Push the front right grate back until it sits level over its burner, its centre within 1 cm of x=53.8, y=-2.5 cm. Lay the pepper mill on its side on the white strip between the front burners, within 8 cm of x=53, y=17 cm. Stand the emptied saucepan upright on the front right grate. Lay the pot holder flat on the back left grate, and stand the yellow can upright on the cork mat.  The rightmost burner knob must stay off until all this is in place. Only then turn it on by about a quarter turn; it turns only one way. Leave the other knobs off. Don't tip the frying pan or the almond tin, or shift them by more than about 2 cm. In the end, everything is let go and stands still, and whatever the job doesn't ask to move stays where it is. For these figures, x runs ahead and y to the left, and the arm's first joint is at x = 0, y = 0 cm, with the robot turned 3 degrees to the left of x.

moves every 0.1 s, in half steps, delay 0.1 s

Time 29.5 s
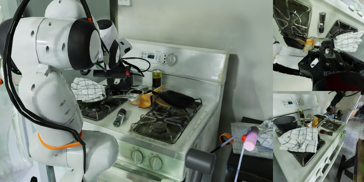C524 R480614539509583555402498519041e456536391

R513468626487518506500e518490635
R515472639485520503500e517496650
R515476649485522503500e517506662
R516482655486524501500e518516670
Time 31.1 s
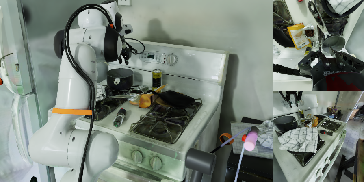C524 R483615601518594528419498558041e462556462

R516508537501514496500e504548545
R514502525501512496500e503532529
R513498517501508496500
R512496510501508496500
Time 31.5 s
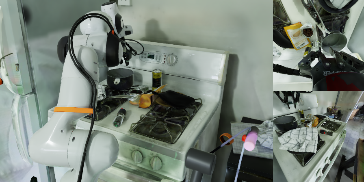C524 R483617605519595526422499562041e462562468

R513496508501506496500
R511496506501506496500
R511498506503506496500
R509500506
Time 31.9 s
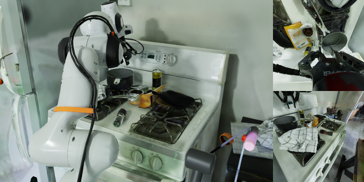C524 R484616606520594526423499563041e462563469

R508502503
R506500503
R504500503
hold
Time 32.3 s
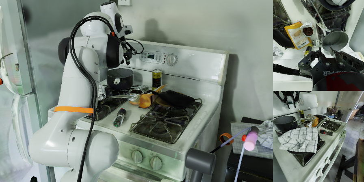C524 R485617606522594526424500565041e462563469

hold
hold
hold
hold
hold
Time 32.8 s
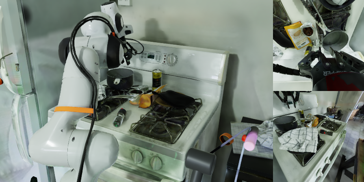C524 R485616606522594526424500565041e463563469

hold
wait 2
R505528505
R512552512
R517578517
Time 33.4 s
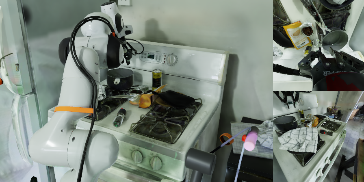C524 R485617607522594527424499565041e463564469

R521594520
R518576515
R518570513
R516562513
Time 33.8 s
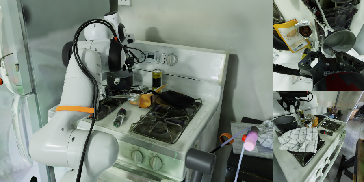C524 R488630610521594526424499564041e464568473

R516558513
R516556513
R514548511
R514542511
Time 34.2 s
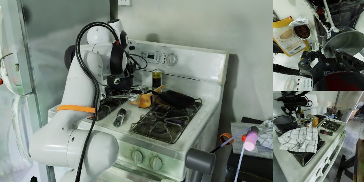C524 R489639612521594526424499564041e465572475

R511524508
R507510505
R506500503500500498460
R506494503500500498460
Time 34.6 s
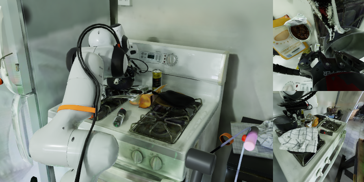C524 R490644613521594526424499564039e466574476

R506494503500500498463
R506494503500500498473
R504496501498500498482
R504498501498500498492
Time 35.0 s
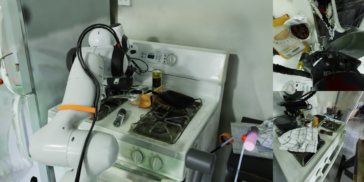C524 R491644613521594527424499564007e466574476

R502500500498500498495
R500500500498500498495
R500500498498500498495
hold
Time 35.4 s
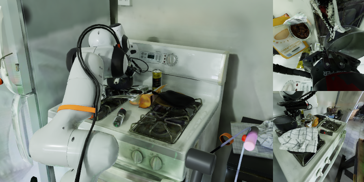C524 R491644614521594527424499564005e466574476

hold
hold
hold
R500482498
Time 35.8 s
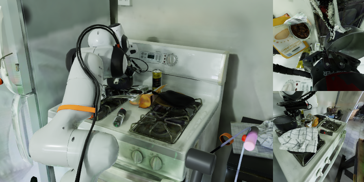C524 R491644614522594526424500564005e465574477

R501462496
R499432492
R498406487
R496378479
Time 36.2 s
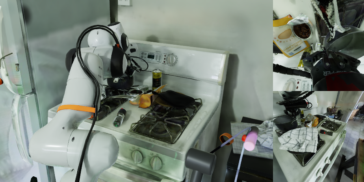C524 R491641613523594524424502565005e465574476

R491360470
R490358466
R488368463504496503495
R487406471503496505495
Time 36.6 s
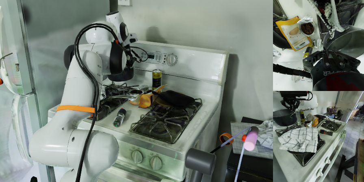C524 R492626610524594524425502566005e465570474

R487440481503496505495
R488466490503496505495
R487478494503494505495
R487480494503494505495
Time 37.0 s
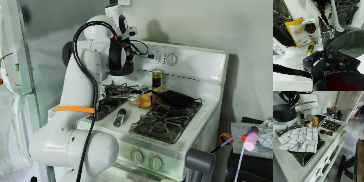C524 R492619608524594524425502566005e464567472

R487480494503496505495
R487480494503496505495
R489482494503496505495
R493488495
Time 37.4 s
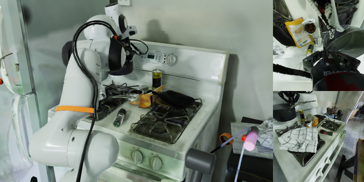C524 R491618608524594525424502565005e464566471

R496494497
hold
R504506503
R504506503
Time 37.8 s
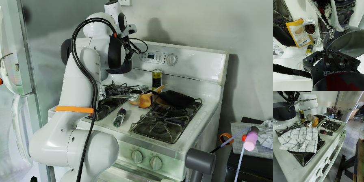C524 R490616607522594526423500564005e464564470

R503504505
hold
R499498504
R499498504
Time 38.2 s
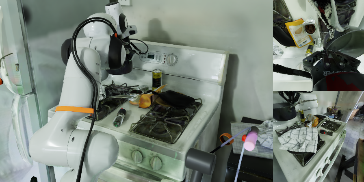C524 R490617607522594526423500564005e465564470

R499498504
R501498504
R501498504
R504498501e501504504
R511498496498498500495e504500501
R525496488496494501495e509494494
R539496477494488501495e515486486
R556494461491482502495e521476475
R567494445491478502495e525464464
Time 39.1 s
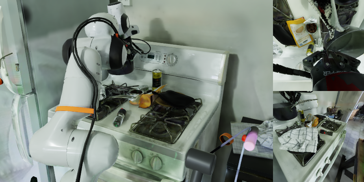C524 R494617606521594526421501561005e466564469

R574496428489474504495e525454452
R579496413489470504495e525444440
R583498401489468504495e523440431
R585500391489466504495e520436424
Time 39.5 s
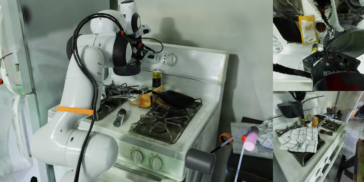C524 R506616599515596524413501549005e470560465

R585502381491464504495e517434418
R582504373493462505495e514434411
R580504364495460505495e509434406
R575506357497460506495e502436403
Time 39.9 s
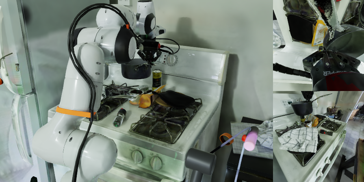C524 R521615585509597523405501532005e475553455

R567506354499460506495e496438400
R560508352501462504495e490442401
R551510353504464503495e484446399
R543512353506464503495e477452402
